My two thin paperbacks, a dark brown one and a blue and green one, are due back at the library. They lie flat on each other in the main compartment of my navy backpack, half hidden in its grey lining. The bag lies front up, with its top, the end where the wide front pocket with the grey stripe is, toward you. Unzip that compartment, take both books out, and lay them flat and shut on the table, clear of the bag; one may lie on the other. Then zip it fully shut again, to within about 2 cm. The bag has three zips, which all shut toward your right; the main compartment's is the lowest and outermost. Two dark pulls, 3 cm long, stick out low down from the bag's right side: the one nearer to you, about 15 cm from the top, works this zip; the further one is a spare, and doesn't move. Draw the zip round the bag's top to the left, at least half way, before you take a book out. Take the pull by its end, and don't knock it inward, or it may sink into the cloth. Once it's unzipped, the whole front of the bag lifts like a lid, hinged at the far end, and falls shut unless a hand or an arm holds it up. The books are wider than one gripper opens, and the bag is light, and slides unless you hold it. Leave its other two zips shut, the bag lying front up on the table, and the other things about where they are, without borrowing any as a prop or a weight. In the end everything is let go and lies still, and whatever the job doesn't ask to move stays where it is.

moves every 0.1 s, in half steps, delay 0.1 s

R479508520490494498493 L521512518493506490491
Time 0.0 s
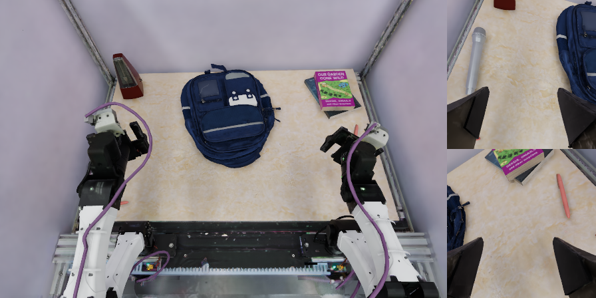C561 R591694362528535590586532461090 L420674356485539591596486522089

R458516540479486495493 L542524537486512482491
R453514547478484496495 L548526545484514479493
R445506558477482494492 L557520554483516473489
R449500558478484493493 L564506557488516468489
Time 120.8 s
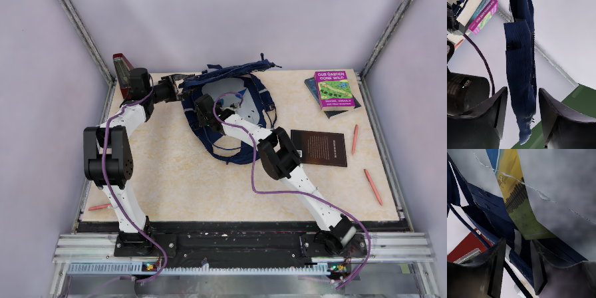C561 R466735423479566572508575434031 L467681416576526560474428565040

R590494552504524487500 L496502502
R590494552504524487500
R590494552504524487500
R589494553504524487500
R589494553504524487500
R570494535504522487500
R550492519502518486500
R533494503502514486500
R514492488499512485500
R518492475499510485500
R524490460497508486500
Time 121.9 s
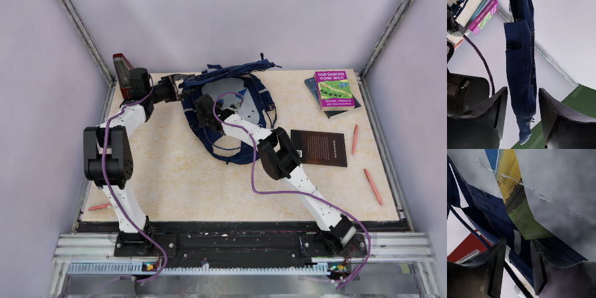C561 R467735422481567572508574434031 L467681416576527560474428565040

R545492452496508488500
R560490446493508490500
R566490450496508493500 L506498499
R566490459497506495500 L506498499
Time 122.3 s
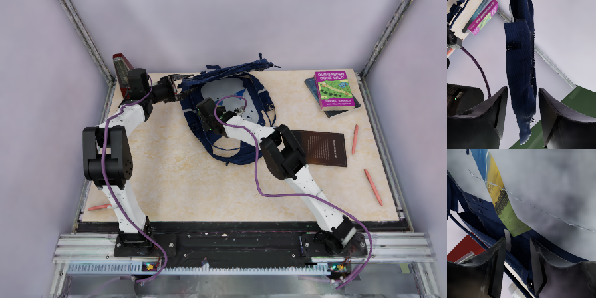C561 R473735415486570570510571431031 L466681416575527560473429566040

R568490467501506497500 L506498499
R570490475501506497500 L506498499
R561492484501506497500 L506498499
R556494491501506497500 L506498499
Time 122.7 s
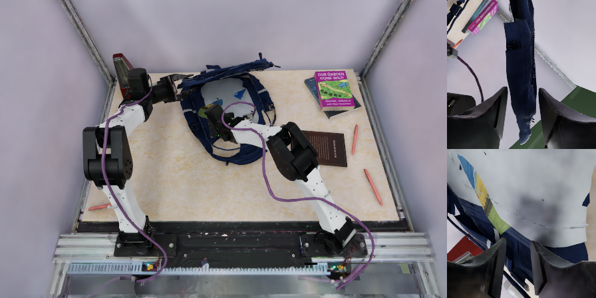C561 R481735408488571569509570429030 L466681416575527560473429566040

R541498501501506497500 L506500499
R534500505502506499500 L504498500
R534500514501508497500 L504498500
R541500519501508497500 L504500500
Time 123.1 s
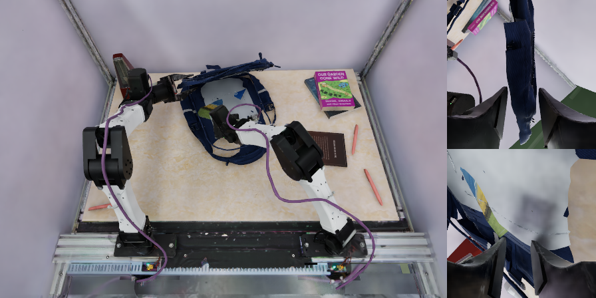C561 R484735407488571569508570429031 L466681416575527560473429566040

R550500526500510496500 L504498500
R553500529500512496500 L504498500
R556500525500512496500 L504498500
R553500520500512496500 L504498500
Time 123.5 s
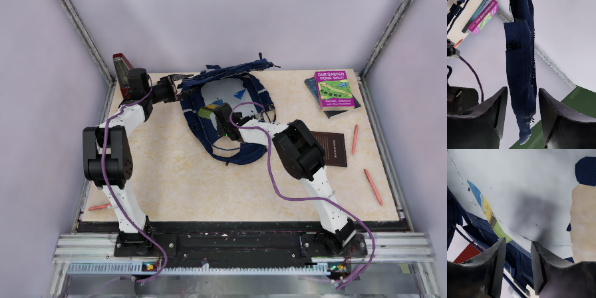C561 R488735410490571570505570429031 L466681416575527560473429566040

R554500517500512496500
R558500515499512494500
R563500517501512493500
R571500519501514493500
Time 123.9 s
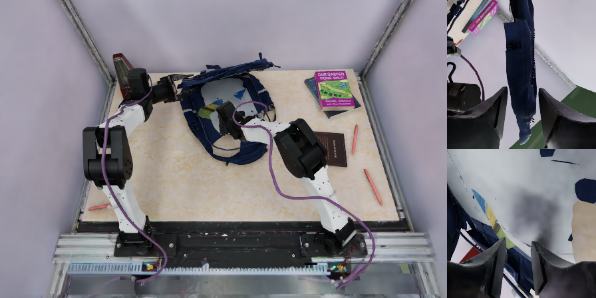C561 R490735412490571570503570429031 L466681416575527560473429566040

R569498520500516491500
R572498526502516490500
R574498529502518490500
R577498530502518490500
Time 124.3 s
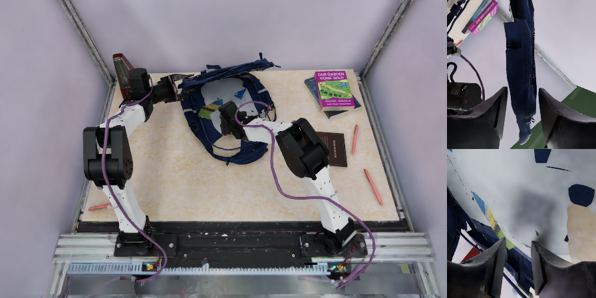C561 R492735411489572569502570428031 L466681416575527560473429565040

R580498533503520489500
R584498535502520487500
R587498538504522487500
R587498538504522487500
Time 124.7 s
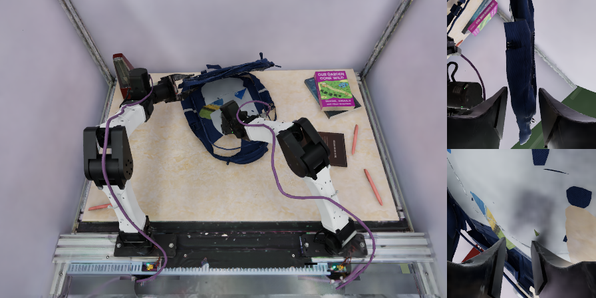C561 R492735411488572568502569427031 L466681416575527560473429565040

R586498539504522487500
R585498537506522486500
R585498537506524486500
R585498537506524486500
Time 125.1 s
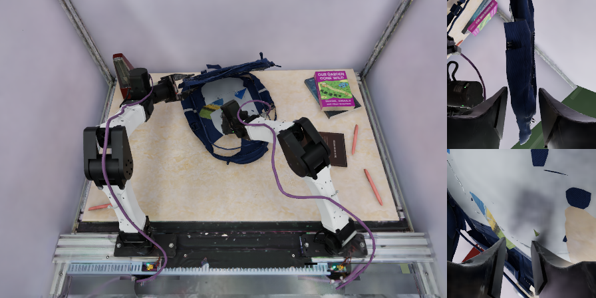C561 R492735412487573568502568427031 L466681416575527560474429565040

R585498537505524484500
R585498537506524486500
R585498537506524486500
R585498537506524486500
R584496544506524486500
R580494551506524486500
R579492556506524486500
R575490562506524486500
R572488564508524485500
R566486570510524486500
R565486568511524487500
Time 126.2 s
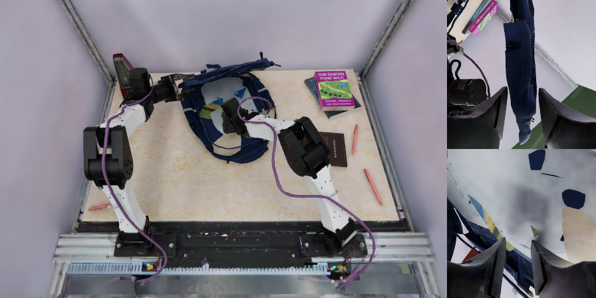C561 R493735412489575565503565424031 L466681416575527560474428565040

R562482571515524490500
R559480575518524491500
R558480576519522493500
R559480575519524493500
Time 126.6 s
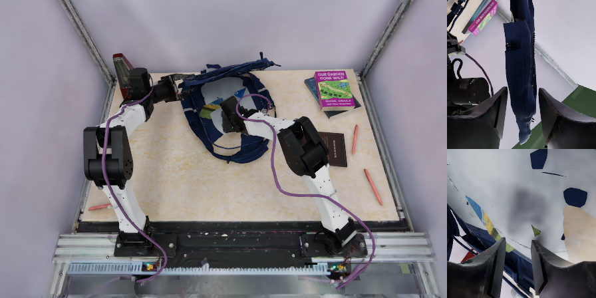C561 R493735412490577563505563423031 L466681416575527560474428565040

R559480575521524493500
R559480575522524495500
R559480575522524495500
R559480575522524495500
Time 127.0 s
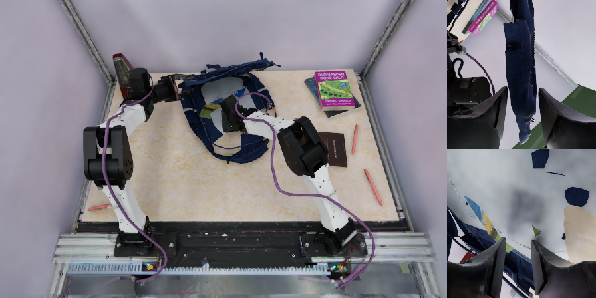C561 R493735412491578562506562422031 L466681416575527560474428565040

R559480575522524495500
R559480575522524495500
R559480575522524495500
R561472579524526494500
R565466581525528492500
R566460583527530491500
R568454587528530490500
R568446587529530491500
R569440588529532491500
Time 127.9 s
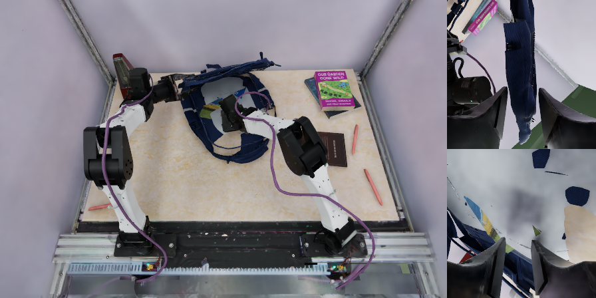C561 R493735412491579561506562421032 L466681416575527560474428565040

R570434587529532491500
R571426589532532492500
R571418589533532494500
R568412591534530496500
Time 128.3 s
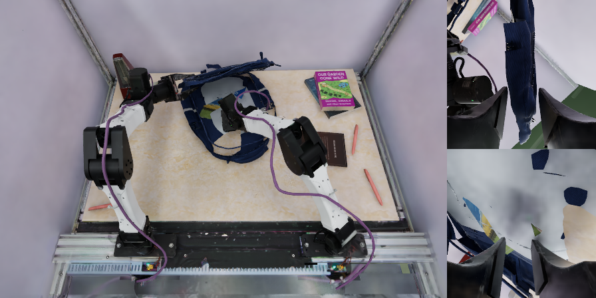C561 R494735412493580560507560420032 L466681416575527560474428565040

R568412591534530496500
R567406594536530495500
R565406595537530497500
R562406594538530498500
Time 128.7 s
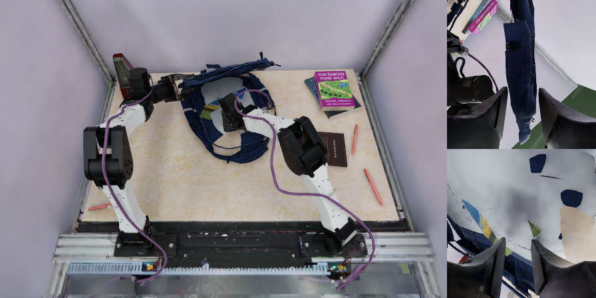C561 R495735411494581558508559419032 L466681416575527560474428565040

R559404596540530499500
R559406596540530499500
R559406596540530499500
R559406596540530499500
R559406596540530499500
R559406596540530499500
R559406596540530499500
R559406596540530499500
R559406596540530499500
R559406596540530499500
R559404596540530499500
R500500500500500500500
hold
R502498504
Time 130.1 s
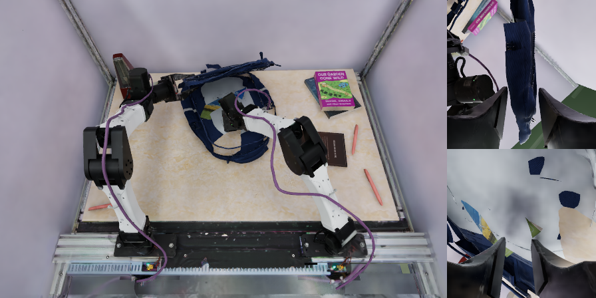C561 R495735411495581558508558419032 L466680416576527560474428565040

R505496506
R505496506
R505496506
R513492516508506498500
R520488526513510500500
R526484536518514500500
R532480544522516500500
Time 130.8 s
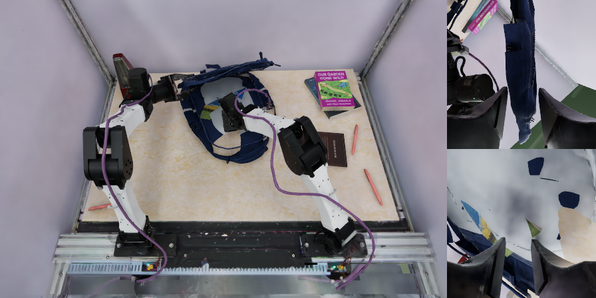C561 R495735411494581558508558419032 L466680416576526560474428565040

R538476552527520500500
R544472563531524499500
R551468564533526499500
R559462566532528497500
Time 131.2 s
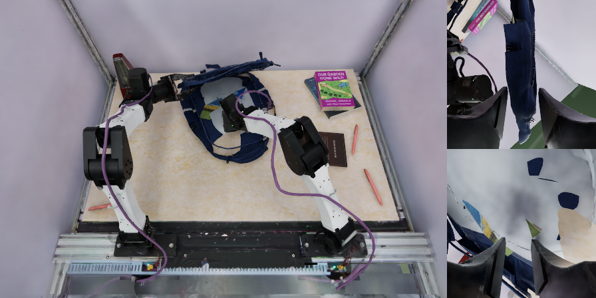C561 R495735411493580559507560420032 L466680416576526560474428565040

R566458565531528495500
R574454563530528493500
R581448559529530494500
R588442556529532494500
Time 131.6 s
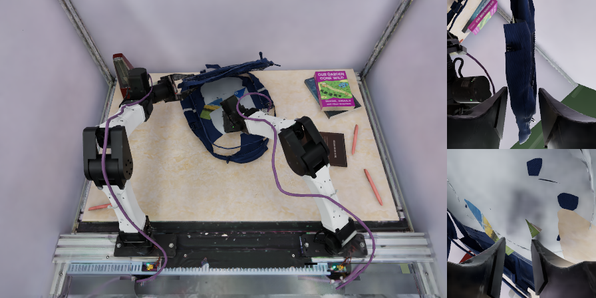C561 R495735411491578561506562422032 L466680416576526560474428565040

R596436554528532492500
R597430551527530495500
R593424553528528497500
R588418556530528498500
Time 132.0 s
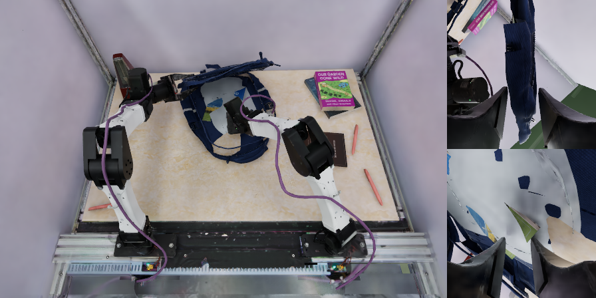C561 R500735409494579562505562421032 L466680416576526560474428565040

R578412559531526499500
R570406561533526503500
R564400562534526505500
R559392562535524507500
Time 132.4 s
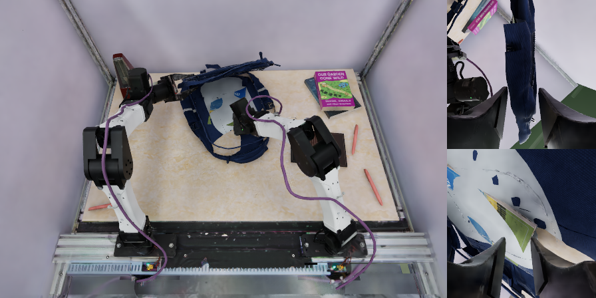C561 R506735408498580560504560420032 L466680416576526560474428565040

R555386562536520508500
R548380563538516507500
R542374564539512509500
R527374565540510511500
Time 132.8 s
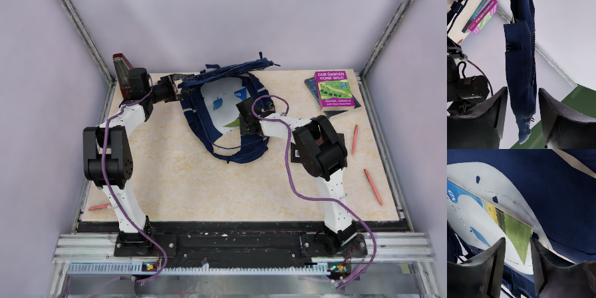C561 R513735407501581559503559419032 L466680416576527560474429565040

R518368565541508515500
R507370566542508516500
R500370565543508518500
R493372565541508519500
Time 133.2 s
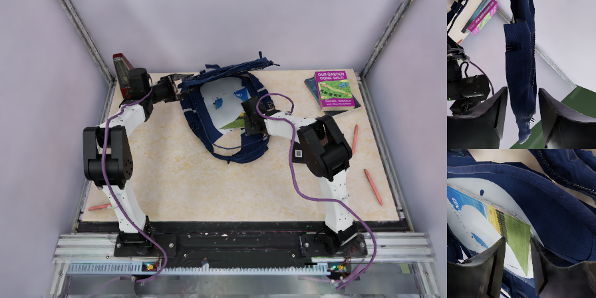C561 R517734407503581559505558419032 L466681416575527560473429565040

R494366566541504519500
R493368565542504521500
R493368565542504521500
R491370565542506521500
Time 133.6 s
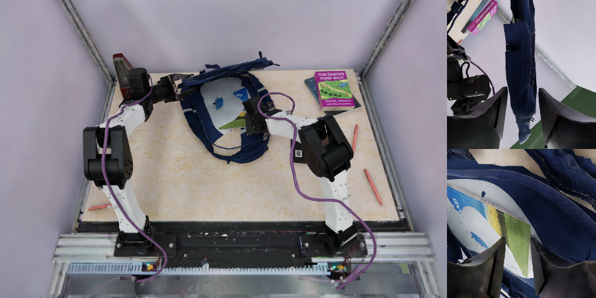C561 R519734407503581559506558419032 L466681416575527560473429565040

R484372565542506521500
R482372566542506521500
R482372566542506521500
R488370563542502521500
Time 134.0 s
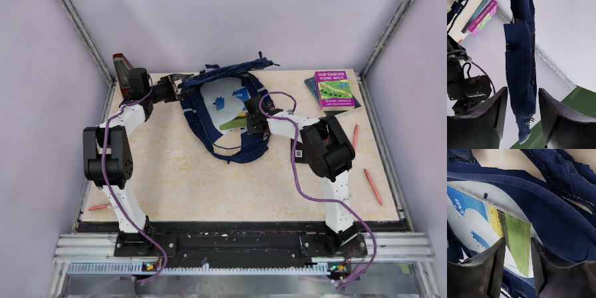C561 R519732407503581559507559419032 L466681416575527560473429565040

R494376562541498522500
R502386560537496519500
R501402558534498518500
R496414556533500516500
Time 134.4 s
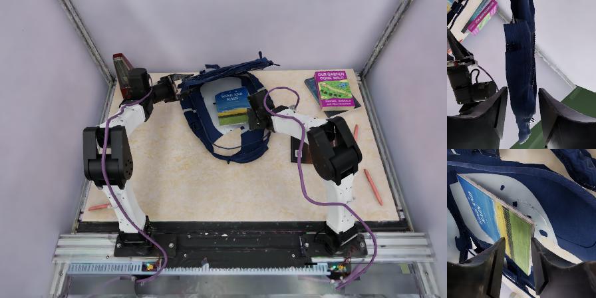C561 R520725408499579562508562422032 L466681416575527560473429565040

R490422555533504516500
R488424556533504516500
R488424556533506516500
R488424556533506516500
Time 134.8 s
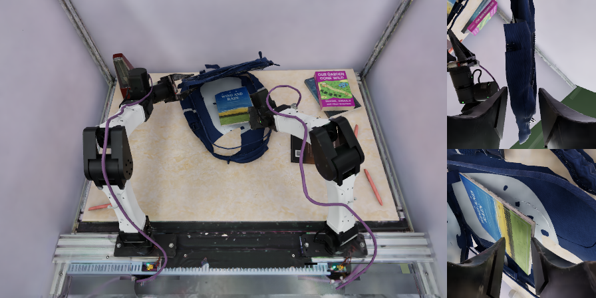C561 R521725408498578562509562422032 L466681416575527560473429565040

R488426554533506516500
R489432553531506516500
R488440551530506514500
R490446550527506513500
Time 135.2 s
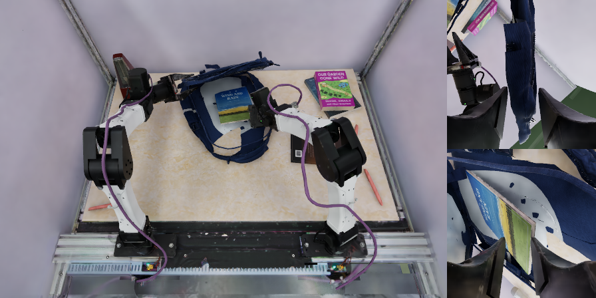C561 R520722409497577564509564423032 L466681416575527560473429565040

R490448550527506513500
R490446550527506513500
R502448551529496512500
R513450552529486512500
R523452553529478512500
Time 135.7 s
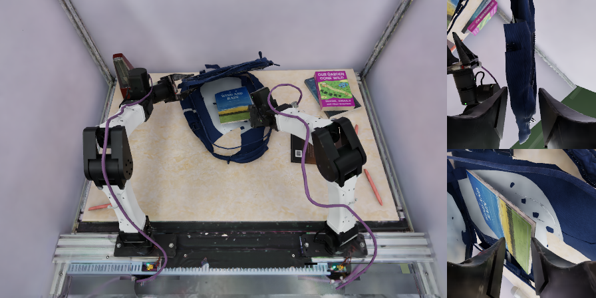C561 R521722409496577564510564424032 L466681416575527560473429565040

R528452553528474510500
R521452552530470509500
R511450551531468511500
R504450550531466511500
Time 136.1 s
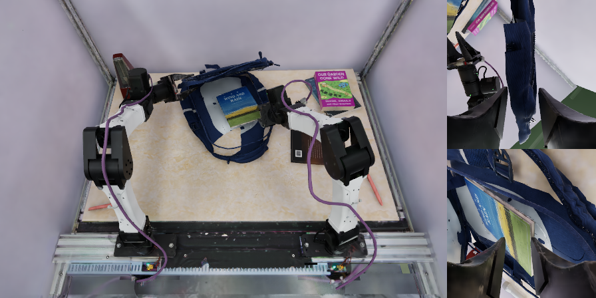C561 R530724410489578562518563424032 L466681416575527560473429565040

R498450548531462511500
R495452547530462509500
R493456547530460509500
R492462545527458508500
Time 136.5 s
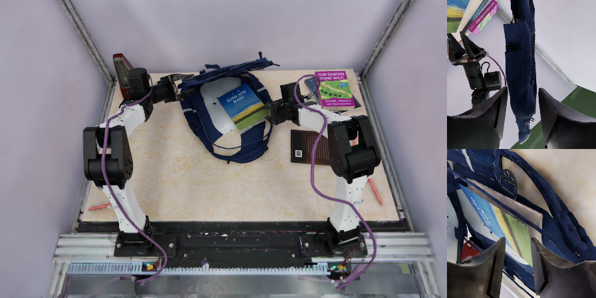C561 R536723413481576562526564428032 L466681416575527560473429565040

R489468544524456508500
R486474543521456505500
R482486539516460505500
R477496530512462505500
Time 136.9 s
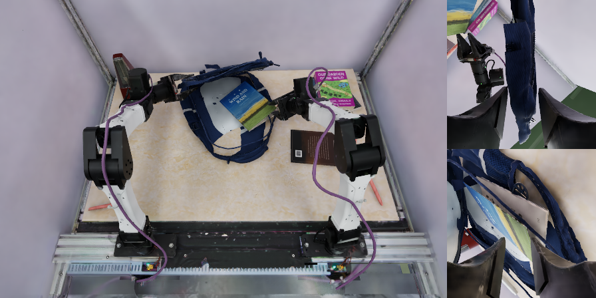C561 R542719418473572563535569436032 L466681416575527560474429565040

R472508512506468503500
R474522502499470503500
R477526499496472502500
R485528501496472502500
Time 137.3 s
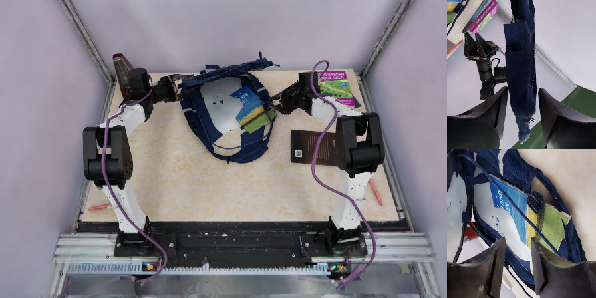C561 R542717422466569564541572444032 L466681416575527560474429565040

R491530500495472503500
R487530496494476501500
R478528493495480503500
R471526488495482503500
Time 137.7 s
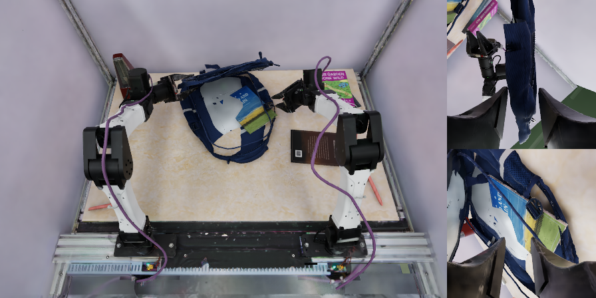C561 R545717424463569563545572447032 L466681416575527560474429565040

R469524489493484504500
R470526491493486504500
R471524492493488504500
R473524492496490505500
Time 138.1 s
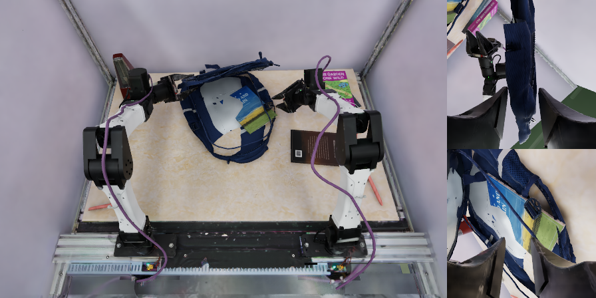C561 R545718423461569561546572448032 L466681416575527560474429565040

R477516491496492502500
R481504494499494503500
R490498498
hold
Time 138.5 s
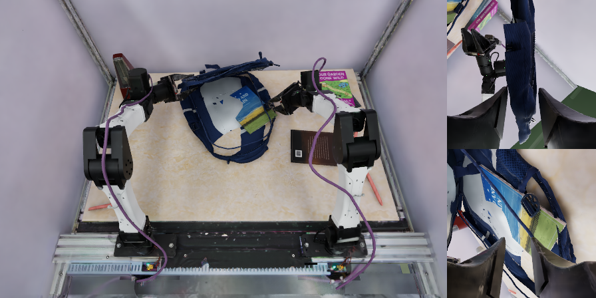C561 R542721422458570558547571448032 L466681416575527560474429565040

R504500503
R505500504
R505500504
R505500504
R505498504
R504498503
R504498503
R504498503
R504498503
R504498503
R504498503
hold
R476502485498508501500
R451504467496512502500
R445506459497516504500
R426502444496516505500
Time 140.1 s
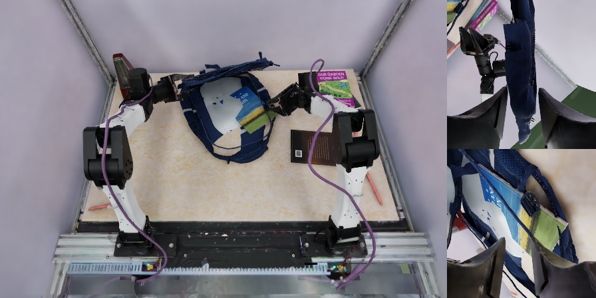C561 R539723420459571557546570446032 L466681416575527560474429565040

R424480449501520506500
R439466464505522506500
R439468462505526506500
R438476460504526507500
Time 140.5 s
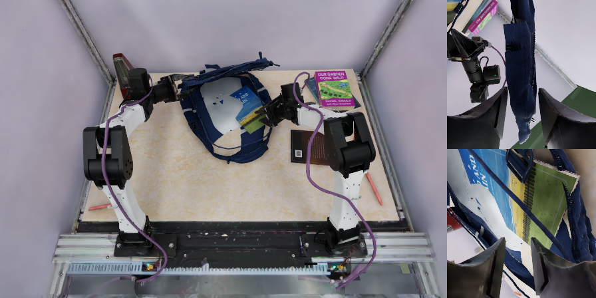C561 R527726412461573557543568441032 L466681416575527560474429565040

R446484461501526506500
R445492459501524506500
R448498462503524505500
R455506465505522504500
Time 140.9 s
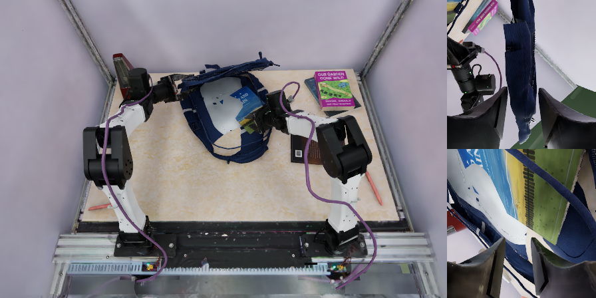C561 R517727405465573559537568437032 L466681416575527560474429565040

R458512468505520504500
R474514480506516503500
R490518489505514502500
R503526496503512501500
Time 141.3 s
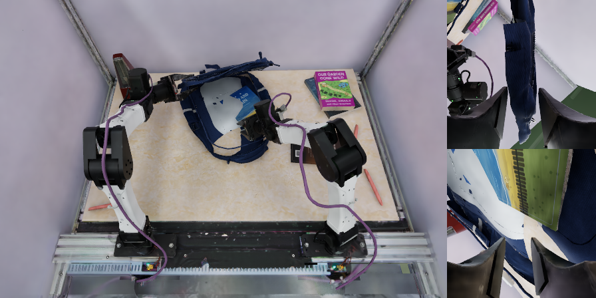C561 R510730400468572561533569436032 L466681416575527560474429565040

R507536496502508499500
R513538495
R520536494
R529526496
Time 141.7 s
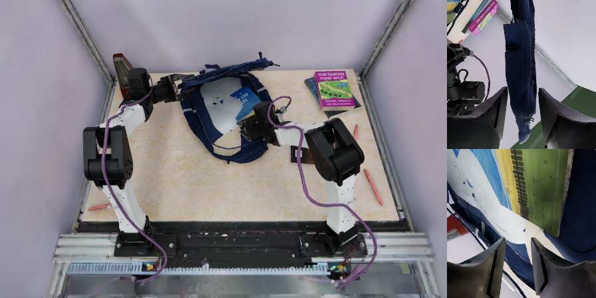C561 R510731401469570564530571436032 L466681416575527560474429565040

R537518501
R544520502497500499500
R545520499
R529518491496494497500
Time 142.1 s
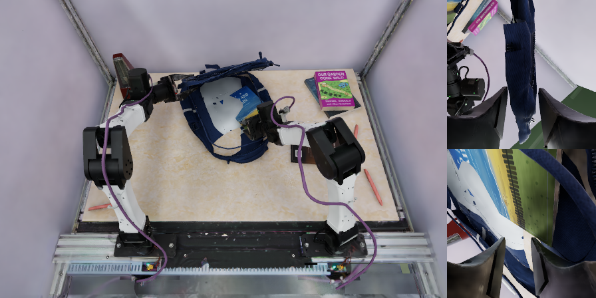C561 R514732404470570565528571436032 L466681416575527560474429565040

R526516489496492497500
R522514486496492497500
R523514488496492497500
R518514486496494497500
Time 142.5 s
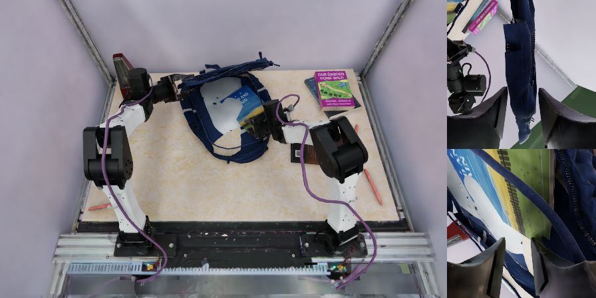C561 R518732405469570564529571436032 L466681416575527560474429565040

R520514487496496497500
R519514485496496497500
R522514486496494497500
R525516487496496497500
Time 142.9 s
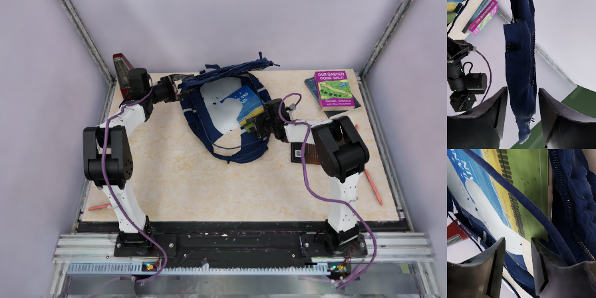C561 R519732406468570564530572437032 L466681416575527560474429565040

R522516486496496497500
R516516483495496496500
R510516481495496496500
R508516480495496496500
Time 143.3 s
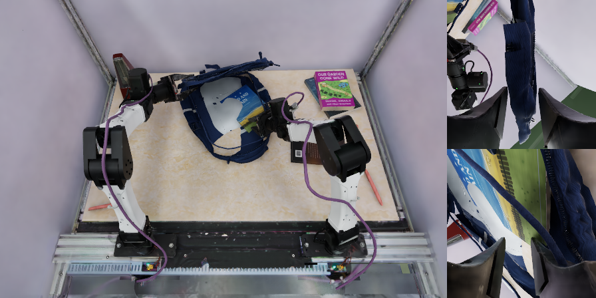C561 R521732407467569564530572437032 L466681416575527560474429565040

R508516480495498496500
R508516480494498497500
R508516480494498497500
R508516480494498497500
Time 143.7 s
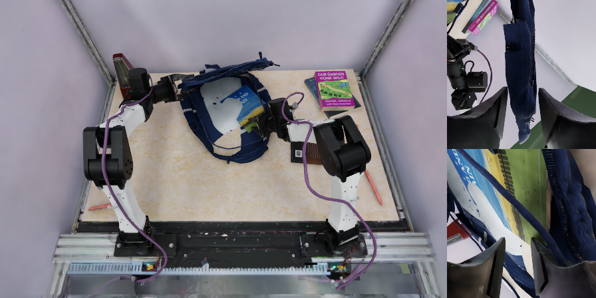C561 R521732407467569564530572438032 L466681416575527560474429565040

R508516480494498497500
R509516482493500495500
R506516486493500495500
R505514488494500497500
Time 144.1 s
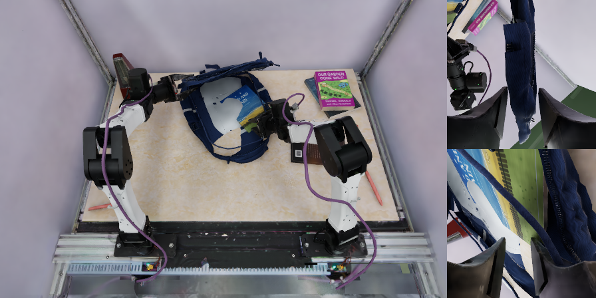C561 R522732406466569564531573439032 L466681416575527560474429565040

R506514490494500497500
R506514490494500497500
R504514491494500497500
R504514491494500497500
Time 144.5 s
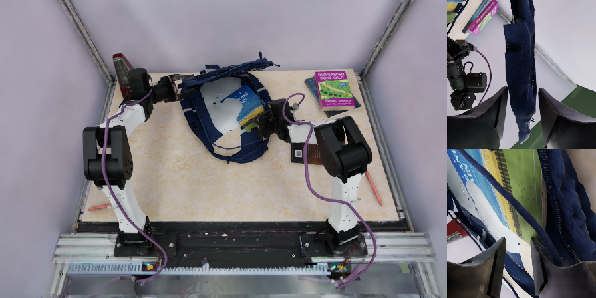C561 R522732406466569564531572438032 L466681416575527560474429565040

R503512494
R503510494
R500496496496510497500
R495484496496518497500
R487480493497532499500
R478476496500542500500
